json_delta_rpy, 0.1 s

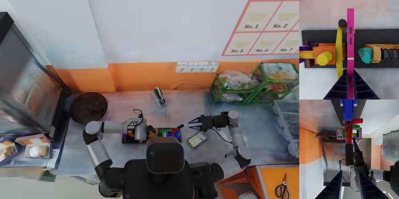R 359 -262 218, 4 94 -35, -100 3 -3, 30. L 345 82 129, 30 2 -95, -4 -100 -3, 10. Camera -100 49 1320, 53 -3 -85, -5 -100 1

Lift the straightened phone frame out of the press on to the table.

{"right": {"position": {"x": -1.3, "y": 5.5, "z": 2.9}, "rotation": {"roll": -1.0, "pitch": -0.8, "yaw": 1.4}}, "left": {"position": {"x": -0.6, "y": 0.9, "z": 2.7}, "rotation": {"roll": 0.1, "pitch": 0.1, "yaw": 0.0}, "grip": 0.00}}
